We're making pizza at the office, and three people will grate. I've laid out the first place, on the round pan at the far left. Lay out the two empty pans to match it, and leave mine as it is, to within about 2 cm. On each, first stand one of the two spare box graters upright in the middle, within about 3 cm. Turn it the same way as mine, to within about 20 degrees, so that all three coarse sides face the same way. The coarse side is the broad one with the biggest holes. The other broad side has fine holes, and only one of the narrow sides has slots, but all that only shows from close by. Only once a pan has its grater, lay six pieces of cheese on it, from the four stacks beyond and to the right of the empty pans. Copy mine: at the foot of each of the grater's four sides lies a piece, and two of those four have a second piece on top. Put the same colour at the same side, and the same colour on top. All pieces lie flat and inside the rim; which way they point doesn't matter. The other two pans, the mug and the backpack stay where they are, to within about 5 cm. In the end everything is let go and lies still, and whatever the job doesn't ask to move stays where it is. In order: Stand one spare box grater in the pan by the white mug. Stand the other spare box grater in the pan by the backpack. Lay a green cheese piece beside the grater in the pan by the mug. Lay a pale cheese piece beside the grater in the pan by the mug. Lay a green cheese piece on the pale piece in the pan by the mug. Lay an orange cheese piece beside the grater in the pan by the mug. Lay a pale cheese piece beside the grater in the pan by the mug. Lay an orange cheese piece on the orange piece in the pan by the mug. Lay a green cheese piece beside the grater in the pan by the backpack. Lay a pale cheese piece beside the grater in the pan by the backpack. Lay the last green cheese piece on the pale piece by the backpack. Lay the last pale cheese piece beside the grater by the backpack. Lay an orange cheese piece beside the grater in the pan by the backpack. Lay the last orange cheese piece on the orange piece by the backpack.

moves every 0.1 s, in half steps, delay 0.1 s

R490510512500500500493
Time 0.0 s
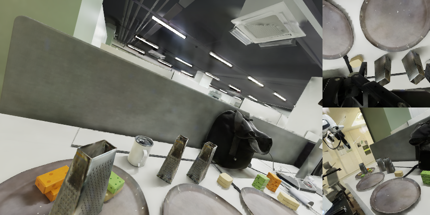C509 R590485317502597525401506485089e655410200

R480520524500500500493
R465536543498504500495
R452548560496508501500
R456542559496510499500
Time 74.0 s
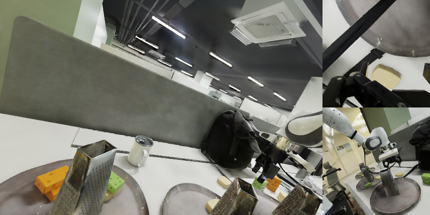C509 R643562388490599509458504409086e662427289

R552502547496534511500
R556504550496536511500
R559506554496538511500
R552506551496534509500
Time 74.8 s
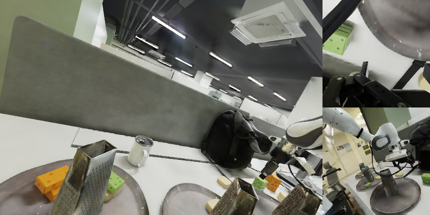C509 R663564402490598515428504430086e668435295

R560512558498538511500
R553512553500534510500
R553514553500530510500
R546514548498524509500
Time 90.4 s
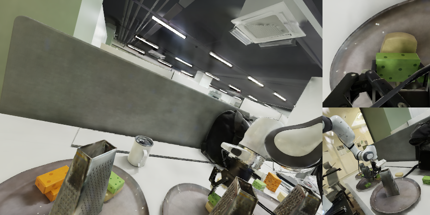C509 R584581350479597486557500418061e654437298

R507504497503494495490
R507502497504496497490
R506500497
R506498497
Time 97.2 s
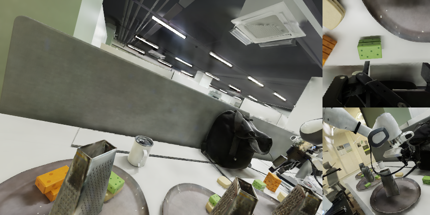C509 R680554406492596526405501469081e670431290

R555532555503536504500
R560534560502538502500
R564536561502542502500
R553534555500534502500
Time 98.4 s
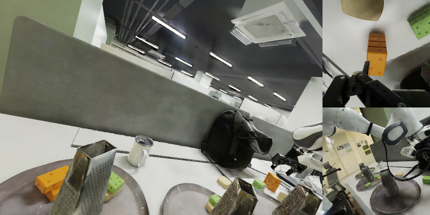C509 R708557424507595530402501520081e671447302

R527536534498508502500
R520536529
R517536523
R516534521496502503500
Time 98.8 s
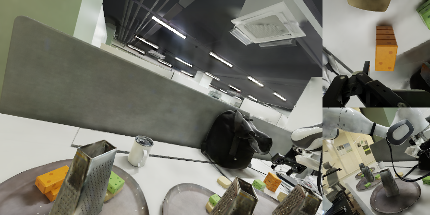C509 R712558428508595530403501525081e673453304

R518534519
R517534517
R517534515
R512532512
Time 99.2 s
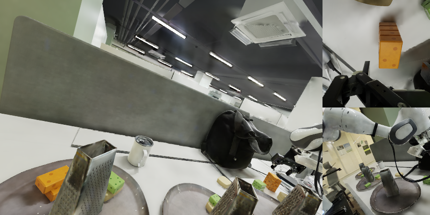C509 R714559430509595530403501526081e673456305

R508530509
R503530506
R501528504
R498528502
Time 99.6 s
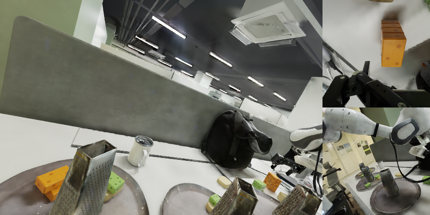C509 R716559431509595530403501526081e674458306

R500526502
R500518502
R500510502
hold
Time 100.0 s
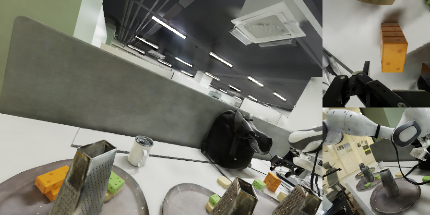C509 R716563431507596528404499527081e674461307

R498496500
R498494498
R498496498
R499498496
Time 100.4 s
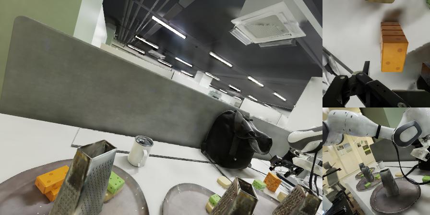C509 R716563432507596529403500525081e674462307

R499498496
R501498496
R499498496
R499498496
R499498496
R499498496
R499498496
R499498496
R499498496
R499498496
R499498496
R499498496
R499498496
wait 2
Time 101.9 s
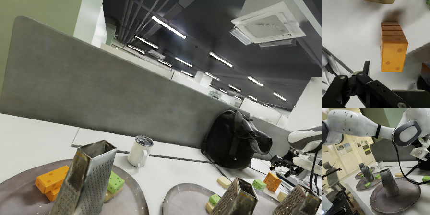C509 R716563431507596528403500525081e674462307

hold
hold
hold
hold
R501514506500500500485
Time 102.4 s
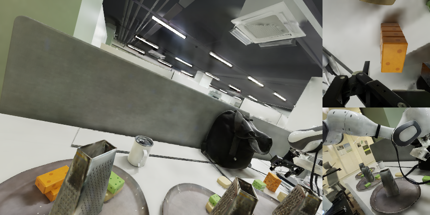C509 R716562431507596528403500525081e674461307

R500524510500498500485
R500532512500498500488
R501536514
R501538516
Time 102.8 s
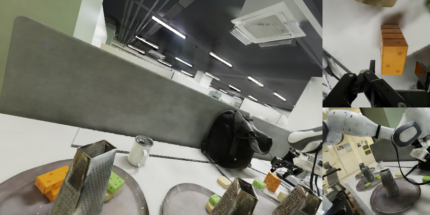C509 R715564430507596527403500525065e674462307

R501536518
R502532522
R502530524
R503530526506498499500
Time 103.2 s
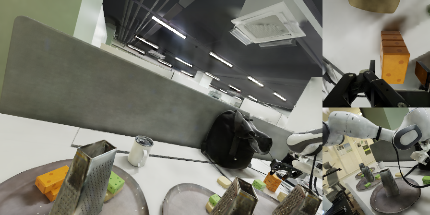C509 R715568429506596526403500525065e674463307

R503524526506498499500
R503518528506498499500
R505514528506498499500
R505512528508498499500
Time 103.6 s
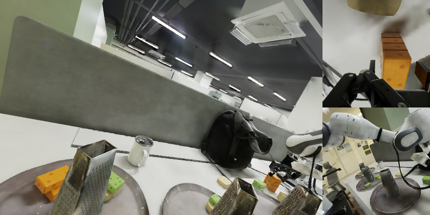C509 R715570429506597525403500525065e674465308

R503512526506498499500
R503512526506498499500
R504510524506500499500
R506504521506500499500
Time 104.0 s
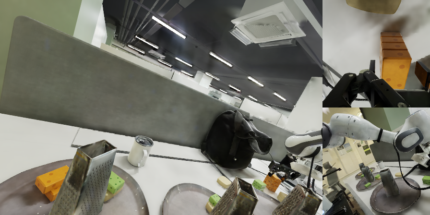C509 R715571430506596526403500524065e674467308

R505498517
R504494511
R503492504
R500494500
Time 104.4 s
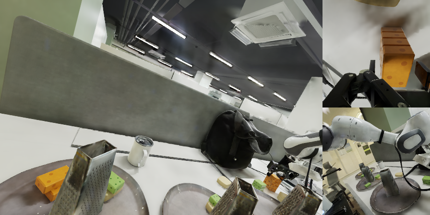C509 R716572433507596528403499525065e675470309

R499498496
R497500494
R497500494
R499500494
R499500494
R499500494
R499500494
R499498494
R499498496
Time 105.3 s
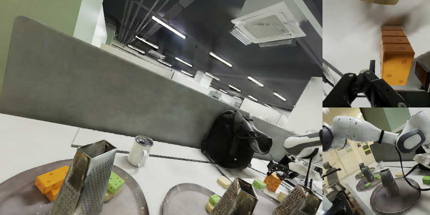C509 R716571433507596529403499524065e675470309

R499496496
R499496496
R499496496
R500496498
R500496498
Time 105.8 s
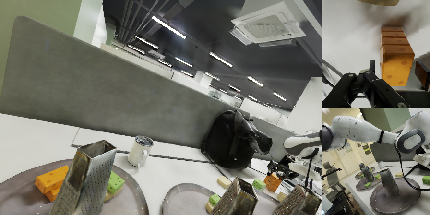C509 R716571433507596528403499524065e675469309

hold
hold
hold
hold
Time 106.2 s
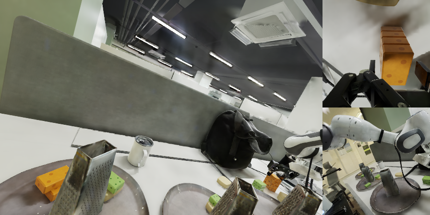C509 R716571432507596528403499524065e675469308

hold
R500500500500500498460
R500500500500500498460
R500500500500500498460
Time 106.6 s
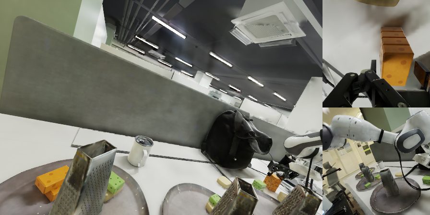C509 R715571432506596528403499524057e675469308

R500500500500500498460
R502502500500500498460
R502502500500500498460
R502488500500500498460
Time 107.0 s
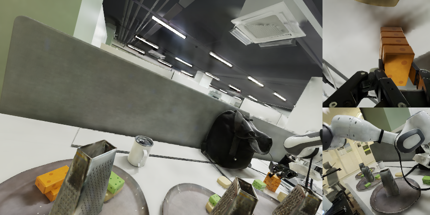C509 R715571432507596528403500524041e675468308

R502476500500500500460
R502446500
R502420500
R501432496
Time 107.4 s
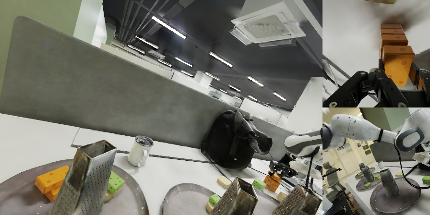C509 R715569433507595529403500524041e675468308

R500454490
R497482486494502501490
R499498486494502501490
R500506488494502501490
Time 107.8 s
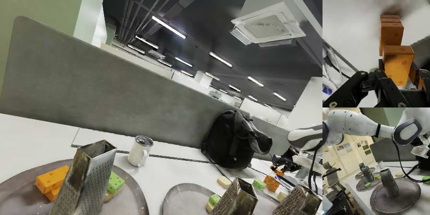C509 R716560434508595531403500524041e674462307

R500502492
R499498496
R500494500
R498494502
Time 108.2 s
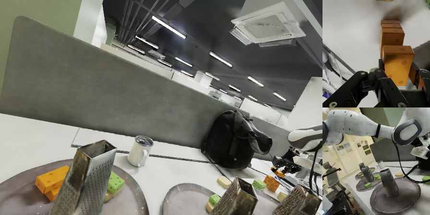C509 R716561432507596528403500524041e674462307

R499496504
R501498504
hold
hold
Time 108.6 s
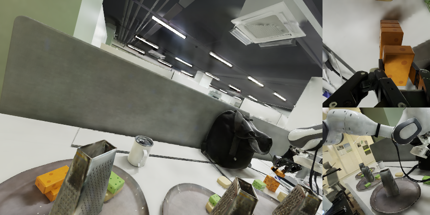C509 R715560432507596528403500524041e674462307

hold
hold
hold
hold
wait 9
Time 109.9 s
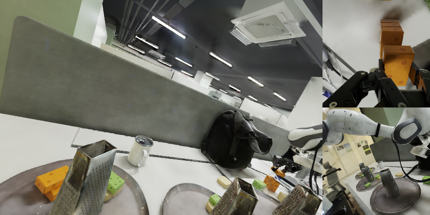C509 R716560432507596528403500525041e674462307

hold
hold
hold
hold
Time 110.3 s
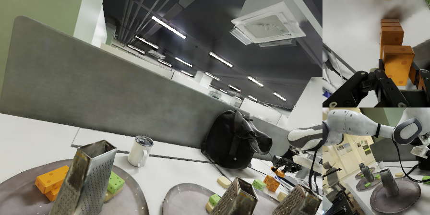C509 R716561433507596528403500525041e674462307

hold
R480500490
R461502479
R434502466500502500490
R416498455500506500490
R415492449502508500490
R413486439502512500490
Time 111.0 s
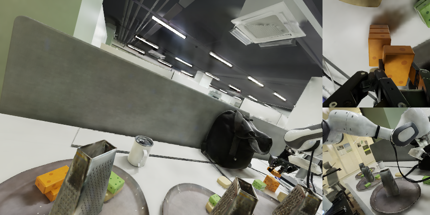C509 R708563431507596528403500526041e671459307

R414484431502516500490
R413484425500520498490
R431484434500518498490
R429484434502518498490
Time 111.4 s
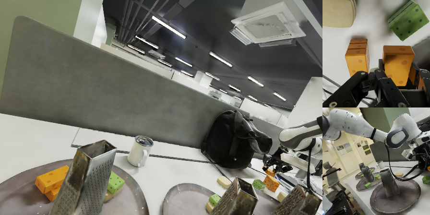C509 R695563427509596527405500533041e664452306

R427484434502520500490
R420486432502524500490
R436486439502518500490
R430484440502520500490
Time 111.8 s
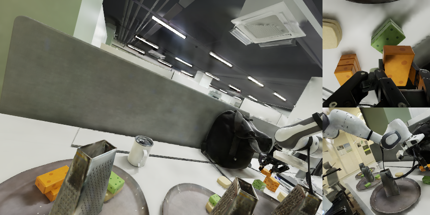C509 R684563421512596525409500542041e656446304

R427484438504520499490
R421484436504524499490
R434484443504518499490
R430484442502518500490
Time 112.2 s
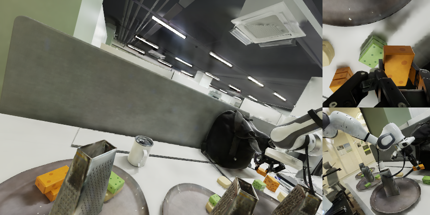C509 R673563416515596524414501551041e648441301

R430484442502520502490
R423484439502522502490
R437484445502518502490
R432484444502518502490
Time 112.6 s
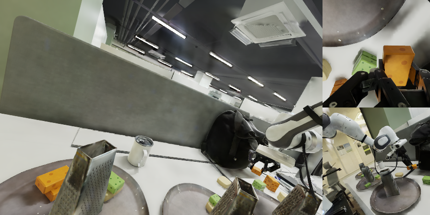C509 R662563412517596522419501559041e640439299

R430484442502520502490
R423486439502524500490
R437486445502518500490
R432486442500520502490
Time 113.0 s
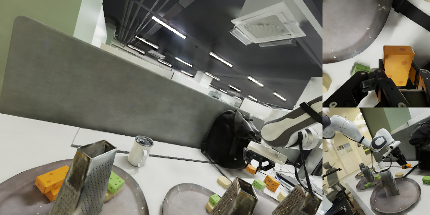C509 R650562408520595522425501566041e633436296

R431488438498520502490
R426486432498524502490
R440486440498520502490
R436488439498520502490
